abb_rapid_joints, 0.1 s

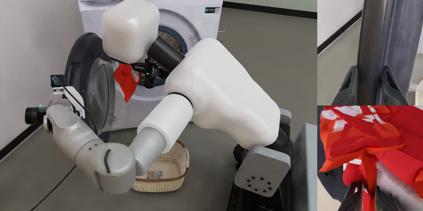R joints -58 -46 29 -41 126 -5 -28, 293 -108 552, 90 39 21, 19 8 -98, 9. L joints 13 95 70 -14 -89 -33 19, 306 226 613, 62 -71 -32, -77 -63 -9, 18. Camera -149 579 1028, 32 -69 -65, -91 -42 0
T_ROB_R: MoveAbsJ [-58.3,-45.7,29.0,-40.8,126.3,-5.4,-27.9], vmax, fine, tool0;
T_ROB_R: g_MoveTo 9.4;
T_ROB_L: MoveAbsJ [12.9,94.6,69.6,-14.2,-88.8,-32.7,18.8], vmax, fine, tool0;
T_ROB_L: g_MoveTo 18.1;

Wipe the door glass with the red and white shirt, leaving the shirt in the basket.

T_ROB_R: MoveAbsJ [-58.1,-45.8,29.0,-40.7,126.2,-5.3,-27.7], vmax, fine, tool0;
T_ROB_R: g_MoveTo 0.0;
T_ROB_L: g_MoveTo 12.8;
